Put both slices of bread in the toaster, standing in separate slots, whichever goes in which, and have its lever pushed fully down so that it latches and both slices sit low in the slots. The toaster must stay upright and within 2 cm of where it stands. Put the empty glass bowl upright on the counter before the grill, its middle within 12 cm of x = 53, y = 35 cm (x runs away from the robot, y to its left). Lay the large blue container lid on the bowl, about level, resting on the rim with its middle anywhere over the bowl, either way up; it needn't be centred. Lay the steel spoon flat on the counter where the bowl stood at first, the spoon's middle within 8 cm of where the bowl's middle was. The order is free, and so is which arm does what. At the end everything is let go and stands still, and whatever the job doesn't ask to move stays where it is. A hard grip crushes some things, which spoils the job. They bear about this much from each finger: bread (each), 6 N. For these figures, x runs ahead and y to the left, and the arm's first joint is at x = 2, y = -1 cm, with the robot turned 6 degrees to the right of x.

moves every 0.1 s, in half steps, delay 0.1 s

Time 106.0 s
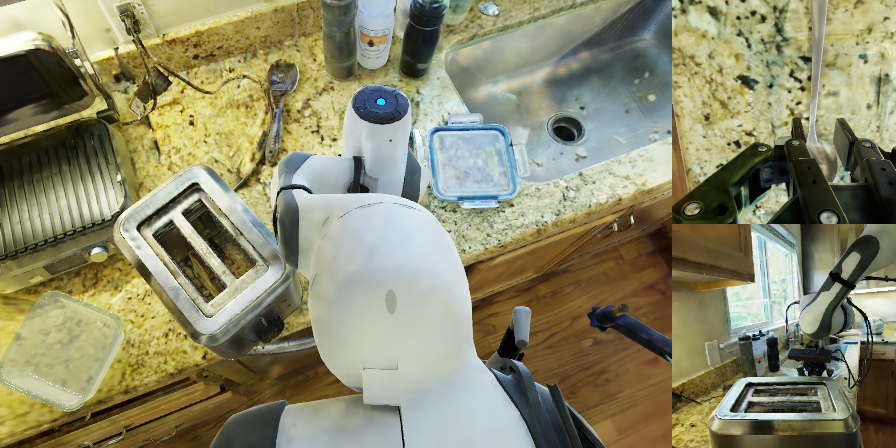C568 R517711336500600500466500594028e513578238

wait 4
R500508500
R500518500
R499532502500496500500
R499542504
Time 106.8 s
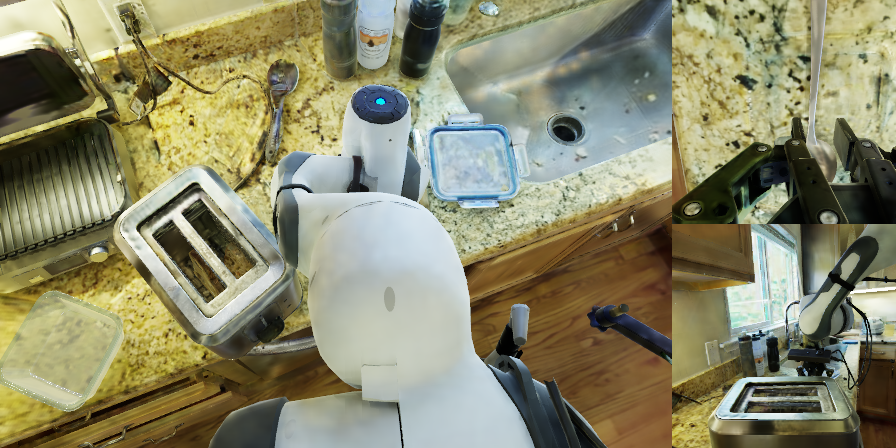C568 R517712336500600500466501594028e513579239

R497538505500494500500
R497536505
R498530507
R498526507
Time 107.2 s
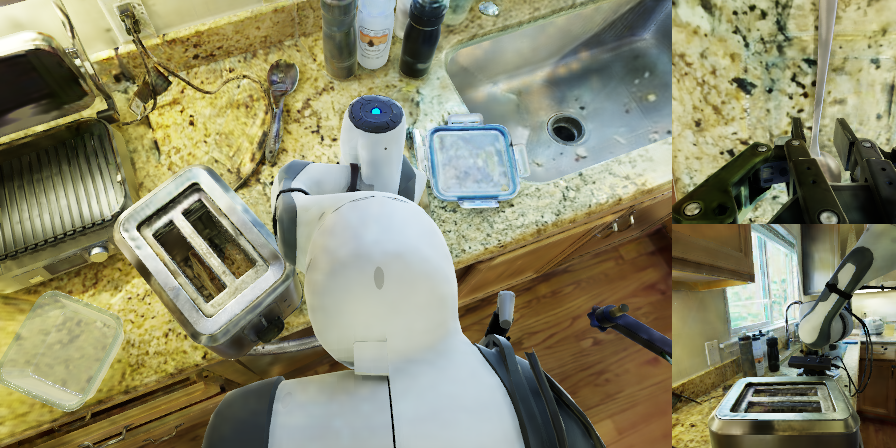C568 R517717336501600499463502593028e512581242

R498522507501498504500
R495516505
R495516505
R493516506
